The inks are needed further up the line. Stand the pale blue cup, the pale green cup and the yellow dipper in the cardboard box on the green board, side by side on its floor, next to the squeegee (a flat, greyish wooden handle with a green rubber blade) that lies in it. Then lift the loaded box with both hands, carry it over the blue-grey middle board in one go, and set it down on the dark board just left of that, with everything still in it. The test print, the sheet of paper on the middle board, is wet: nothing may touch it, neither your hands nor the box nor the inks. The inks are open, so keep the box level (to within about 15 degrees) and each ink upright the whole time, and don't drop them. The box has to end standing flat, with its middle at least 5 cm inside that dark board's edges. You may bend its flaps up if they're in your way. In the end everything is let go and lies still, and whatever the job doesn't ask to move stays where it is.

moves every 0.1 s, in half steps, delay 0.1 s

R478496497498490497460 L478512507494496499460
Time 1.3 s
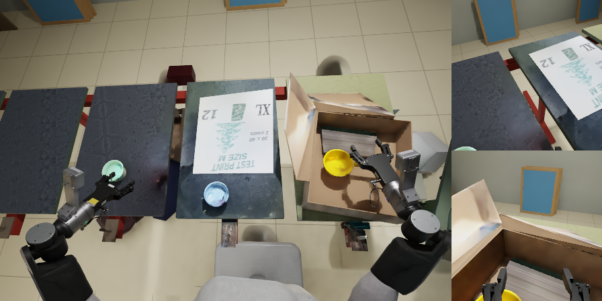C567 R581692327480527594598501521070e565718206 L391690308531558575591503459070e388694192

R456494490498480494460 L454524512489492496460
R428488486496470488469 L424540521484486495469
R410488482495462486489 L406550525478482494488e453446517
R400486479494458485500 L396556527475482493500e447434522
R401488481493458483500 L390562526472482493500
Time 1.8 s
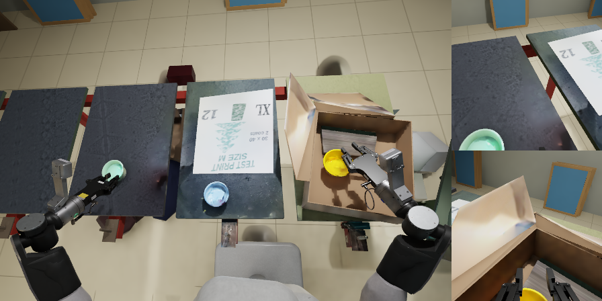C567 R566690324461532586590496543029e573716206 L375698312527566570595494469028e382688196

R397486482493458483500 L393558527475480493500
R397488482493458483500 L396552527478480494500
R394492481491456484500e576454546 L417542522481486494500
R394496481491458484500e574446557 L431532518485488496500e473442540
R398504483489460481500 L464514512493494498500e483460520
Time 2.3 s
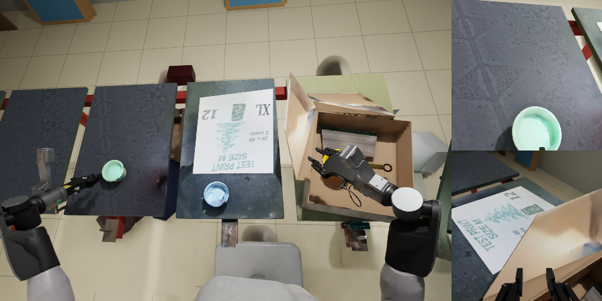C567 R539688319437545563567490574029e588707215 L352711318522577560597483485028e373675207

R393504482489458481500 L483508500
R389506485490460483500
R388510486487460482500e517436604
R383518487484462482500e503430612
R387526492483464477500
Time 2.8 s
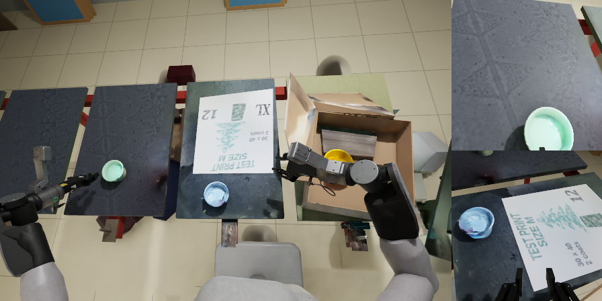C567 R510691313427561531535494594029e594695237 L348713319521578559598483487028e371671209

R378536490482466479500
R374544491479468478500 Le496486498
R378556490476474478500e419446602 Le496486498
R385564496476478478500e411444588 L496500498
R411560501483486480500
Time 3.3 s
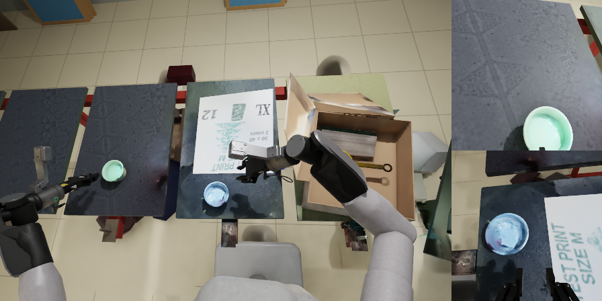C567 R481704310436577498509509599029e581682262 L348713319522578558598483487028e371669208

R429550498485490483500
R463526500491494492500
R487508502e491482512
R500500503e505488504
R505502504
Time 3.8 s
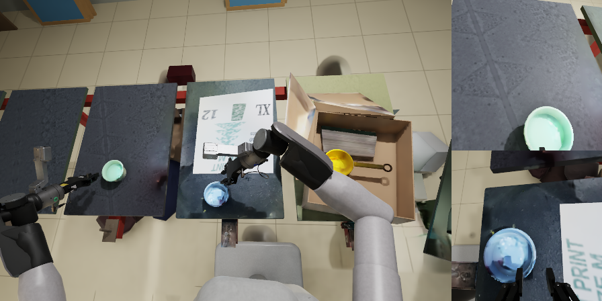C567 R469712309443581487503518598029e568677271 L348713319522578559598483487028e371669208

R504500502
hold
hold
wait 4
R488518497 L504516512
R476534495 L508534524
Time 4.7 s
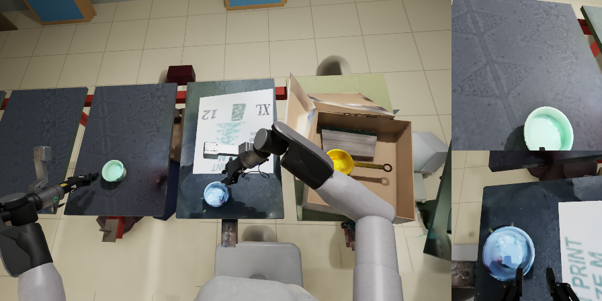C567 R469712310443581488504517598029e568676271 L349713319521578559598483487028e371669209

R467550489 L510546530
R467552489e482512499 L509546533
R470546490e486506501 L510540530
R478540494 L509532526
R485522496 L506520515
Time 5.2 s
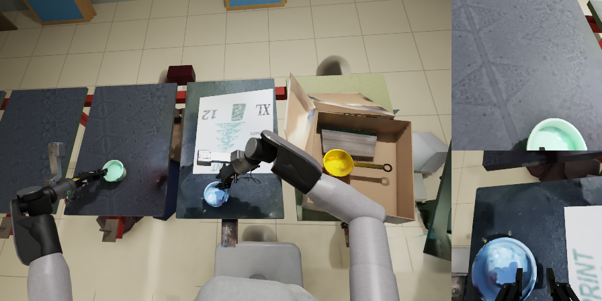C567 R462722308443582488504517598029e565680271 L351723326521578559598483487028e371671214

R494510495 L504508505
hold
hold
hold
R498502501500500500471 L502502499499500498472
R498502501500500500471 L500502500500500500472
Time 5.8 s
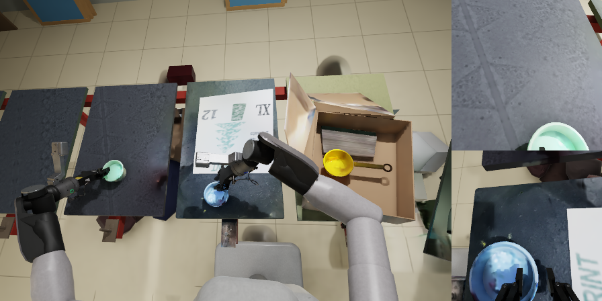C567 R461724308443581488504517598023e563680271 L351724328521578559598483487022e372672215

R500502500500500500483 L500500500500500500483
R501500502500500500495 L499500498498500501494
R503484500500500500495 L506482501498500501494
R506468501500500500495 L511462502500500500494
R510440500e518460514 L537442510
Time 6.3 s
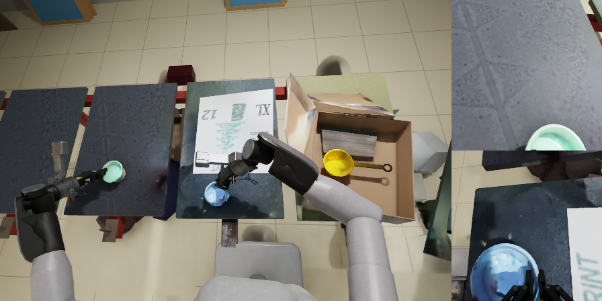C567 R461723308444582487504518598006e564679271 L352723327521579558598482488006e372671215

R514422499e525448517 L558436512
R524426505 L572446514
R525434504 L570458513e502504499
R516458501 L544476510e499496498
R504480502 L514488502
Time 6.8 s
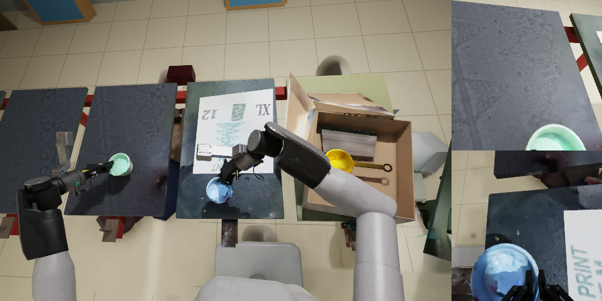C567 R466709308444582488504518598006e568671274 L366712330522578558598482488006e372672214

R499494496
R499494496 L501494502
R498494497 L501496502
R498494497 L501496502
R499496498
hold
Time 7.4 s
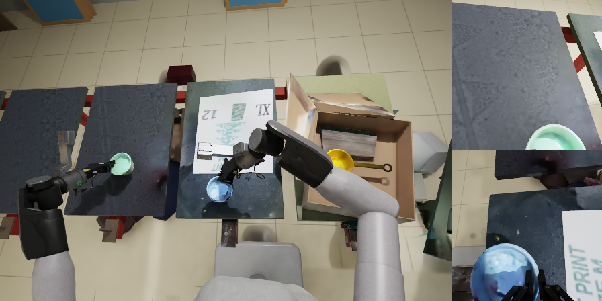C567 R466707308443582488504517598006e570670273 L366711330522578558598483487006e372672214

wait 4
R517494500500502500495 L520496500500502500494
R534488499 L539494499500506500494
R571478502500506500495 L576490501500512500494
R594470503500508500495 L600488501500516500494e501502502
R615466504502510499495e599454462 L626484502500520497494e499496506
R622464504502510499495e603446454 L628486498498520501494
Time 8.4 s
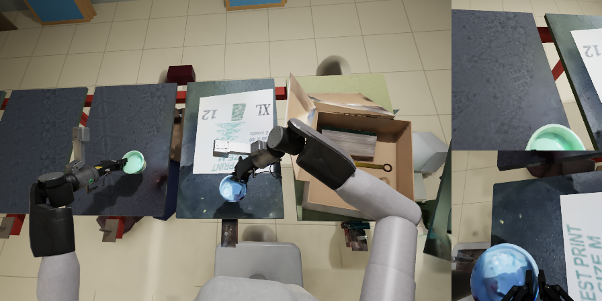C567 R480702306442581488506519598006e581667269 L383708330527578557596482479006e372673215

R633466511505514496495 L635484497500522503494
R629466506502516499495 L635482497501522502494
R627466503500518500495 L632482497501522502494
R628468505502520499495e576456421 L631480495501522502494e498476541
R630472504502524499495e570456413 L632478494501522502494e501480549
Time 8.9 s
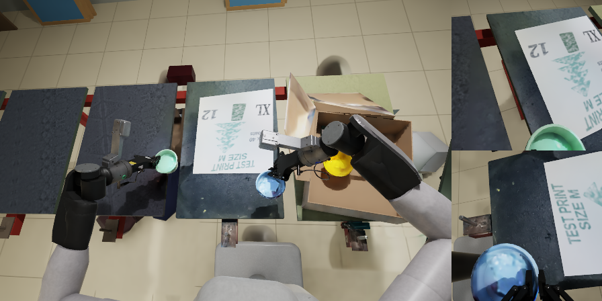C567 R511693307441581496518518597006e603658254 L416704329536578550591482463006e372670221

R634476506502528496495 L630476494501520502494
R634482503500534497495 L636474492502520499494
R633486501500536500495 L639474489502522499494
R634502500500536500495 L636474486503524500494e527498577
R633516499499534498495 L635472485503522500494
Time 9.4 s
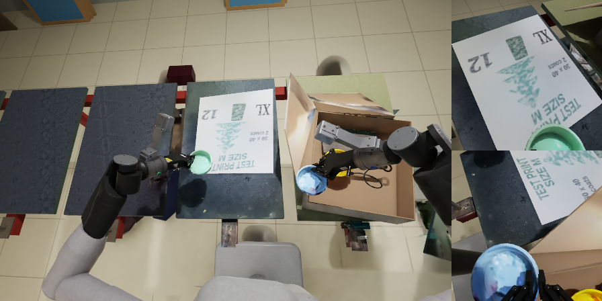C567 R543688307443581511542517589006e617651232 L449699327544579543583482448006e375669236

R631530495499532498495 L636472482502522499494
R629536496500530500495 L639472477502522499494
R630548494497528500495 L635472470502522499494e544474580
R627556490497526500495 L632472467502520499494e544462577
R617558490497524500495 L601476472503516500494
